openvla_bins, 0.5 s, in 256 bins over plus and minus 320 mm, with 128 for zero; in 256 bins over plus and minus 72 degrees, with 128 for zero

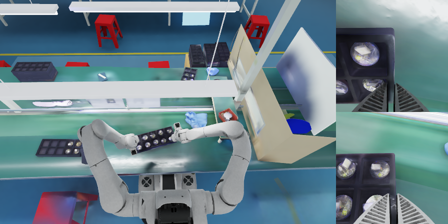R 56 195 1453, -15 14 98, 96 -22 18, 10. L -280 231 1424, -14 15 98, -96 23 -17, 10. Camera 1385, 2 -57 -82

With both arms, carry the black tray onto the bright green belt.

127 118 135 128 132 134 0 126 110 141 128 132 134 0
